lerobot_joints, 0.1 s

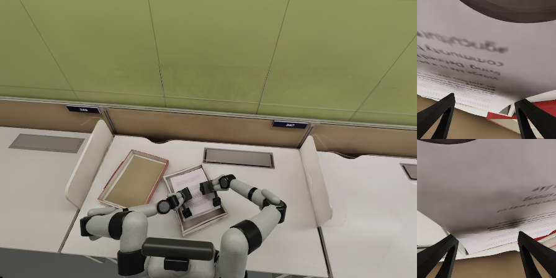R joints -54 37 -76 -88 -90 -32 -13, 446 -40 90, 27 39 -88, -46 85 24, 68. L joints -27 56 -69 -128 -81 15 -66, 382 95 88, 47 3 -88, -47 86 -22, 68. Camera -113 -68 1244, 63 3 -78, 8 -100 2
{"right_j1.pos": -54.4, "right_j2.pos": 36.7, "right_j3.pos": -76.4, "right_j4.pos": -88.5, "right_j5.pos": -89.7, "right_j6.pos": -32.1, "right_j7.pos": -13.0, "right_grip.pos": 76, "left_j1.pos": -26.8, "left_j2.pos": 55.9, "left_j3.pos": -68.9, "left_j4.pos": -128.4, "left_j5.pos": -81.4, "left_j6.pos": 14.7, "left_j7.pos": -66.4, "left_grip.pos": 76}

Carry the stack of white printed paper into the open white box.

{"right_j1.pos": -51.9, "right_j2.pos": 33.6, "right_j3.pos": -76.0, "right_j4.pos": -86.8, "right_j5.pos": -91.9, "right_j6.pos": -30.9, "right_j7.pos": -9.8, "right_grip.pos": 74, "left_j1.pos": -25.3, "left_j2.pos": 51.9, "left_j3.pos": -68.6, "left_j4.pos": -126.3, "left_j5.pos": -83.2, "left_j6.pos": 15.1, "left_j7.pos": -62.9, "left_grip.pos": 74}
